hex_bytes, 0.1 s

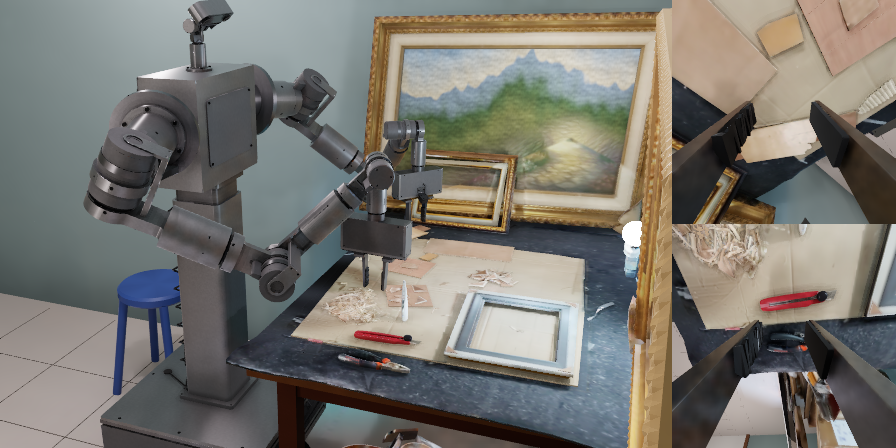R 95 723 1564, 0 100 0, 91 0 -42, 39. L 261 776 2176, 0 100 0, -89 0 -45, 50. Camera 884, 0 34 94, 100 0 0

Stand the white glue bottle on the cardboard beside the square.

7F48008048008008009558008008008008008007CE
